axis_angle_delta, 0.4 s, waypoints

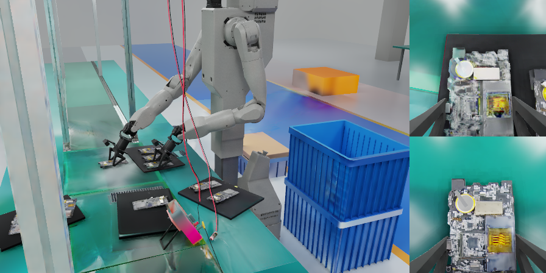R 726 25 36, 56 6 -83, 12 -99 1, 72. L 497 144 39, 66 9 -74, 14 -99 0, 72. Base. Camera 970 2013 895, -35 -87 -34, -93 38 0

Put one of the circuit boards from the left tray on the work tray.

right position: 0.0 0.4 0.1; rotation: 0.88 -0.34 0.32 0.4; gripper: 6.4
left position: -0.1 0.0 -0.4; rotation: -0.50 0.79 -0.37 0.5; gripper: 6.4
base: 0.0 0.0 0.0
